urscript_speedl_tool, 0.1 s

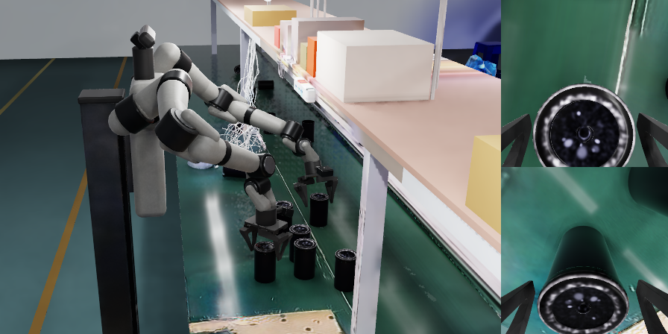R 42 778 1455, 0 100 0, 80 0 -60, 88. L 227 784 1814, 15 89 -43, -95 0 -32, 88. Camera 863, 0 34 94, 100 0 0

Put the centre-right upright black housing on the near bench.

speedl(in_tool([0.050, 0.034, -0.154, 0.04, 0.16, -0.01]), a=5) # right
rq_move(1) # right
speedl(in_tool([-0.004, 0.011, 0.020, -0.05, -0.06, 0.00]), a=5) # left
rq_move(116) # left
